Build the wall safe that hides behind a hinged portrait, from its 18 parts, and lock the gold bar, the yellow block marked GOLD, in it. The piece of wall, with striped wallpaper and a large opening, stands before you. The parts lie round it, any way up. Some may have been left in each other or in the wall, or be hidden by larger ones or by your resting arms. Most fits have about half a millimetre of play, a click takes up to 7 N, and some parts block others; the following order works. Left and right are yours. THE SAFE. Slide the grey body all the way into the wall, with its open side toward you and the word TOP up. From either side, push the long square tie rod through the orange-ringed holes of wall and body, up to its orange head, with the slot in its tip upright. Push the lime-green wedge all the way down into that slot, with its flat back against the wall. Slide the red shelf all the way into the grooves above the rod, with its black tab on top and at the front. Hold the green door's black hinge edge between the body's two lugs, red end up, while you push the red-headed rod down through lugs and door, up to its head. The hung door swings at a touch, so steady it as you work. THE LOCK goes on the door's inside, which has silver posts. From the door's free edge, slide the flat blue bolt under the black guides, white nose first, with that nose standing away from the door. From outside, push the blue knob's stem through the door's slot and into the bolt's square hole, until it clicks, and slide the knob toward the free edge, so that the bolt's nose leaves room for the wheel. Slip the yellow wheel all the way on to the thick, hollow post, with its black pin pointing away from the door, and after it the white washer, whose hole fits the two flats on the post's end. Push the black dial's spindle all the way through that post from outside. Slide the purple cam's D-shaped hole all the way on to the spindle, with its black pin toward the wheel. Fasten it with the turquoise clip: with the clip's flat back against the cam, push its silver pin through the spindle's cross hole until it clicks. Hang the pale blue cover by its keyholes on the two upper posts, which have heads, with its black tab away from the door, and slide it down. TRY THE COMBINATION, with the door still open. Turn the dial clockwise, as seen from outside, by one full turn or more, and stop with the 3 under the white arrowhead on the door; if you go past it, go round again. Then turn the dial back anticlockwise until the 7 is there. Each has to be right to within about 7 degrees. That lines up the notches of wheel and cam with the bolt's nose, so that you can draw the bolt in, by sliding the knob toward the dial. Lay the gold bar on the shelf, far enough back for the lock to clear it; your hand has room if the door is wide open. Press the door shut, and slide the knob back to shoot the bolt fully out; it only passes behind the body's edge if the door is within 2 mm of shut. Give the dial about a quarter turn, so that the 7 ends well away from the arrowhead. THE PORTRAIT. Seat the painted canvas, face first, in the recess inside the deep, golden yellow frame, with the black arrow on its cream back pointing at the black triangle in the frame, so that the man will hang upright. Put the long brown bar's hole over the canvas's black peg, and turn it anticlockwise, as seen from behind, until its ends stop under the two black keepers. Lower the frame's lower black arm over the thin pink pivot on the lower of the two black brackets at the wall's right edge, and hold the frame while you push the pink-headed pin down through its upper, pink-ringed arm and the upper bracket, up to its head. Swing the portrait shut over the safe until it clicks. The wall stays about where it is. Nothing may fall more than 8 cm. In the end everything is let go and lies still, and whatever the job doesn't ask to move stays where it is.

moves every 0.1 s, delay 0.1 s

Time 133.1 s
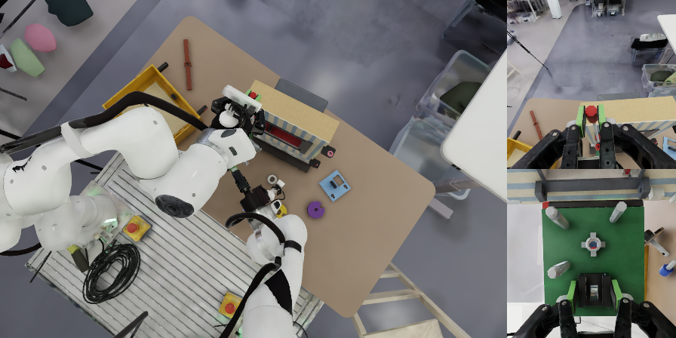C583 R478769288450500586501600500045e505682151 L498693316540550577589499454016e354682252

R501502502502501498490
R503504504504500497490
R505507506505500497490
R504507506505500497490
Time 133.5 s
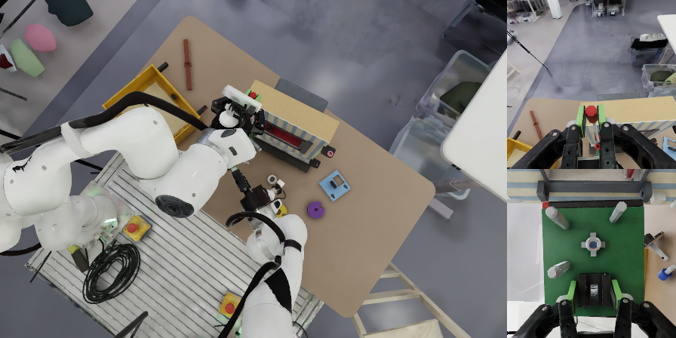C583 R479770289450499587504600504045e505682153 L498693316540550577589499454016e354682252

R502505504503500499490
R501503502
R501503501
R502504501501501499490
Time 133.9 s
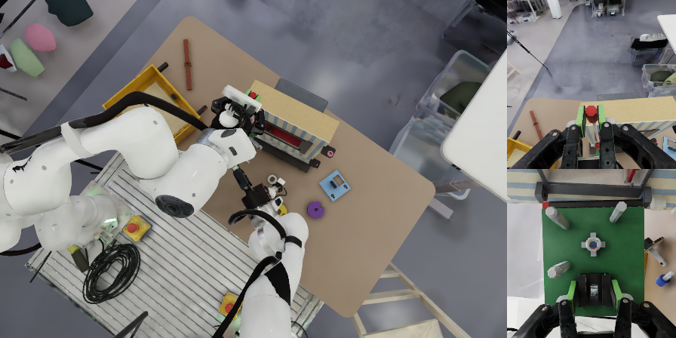C583 R479771290450496586505600507045e504684156 L498693316540550577589499454016e354682252

R502502503500501500490
R503500504498500501490
R503499504497500501490
R503499503497500501490
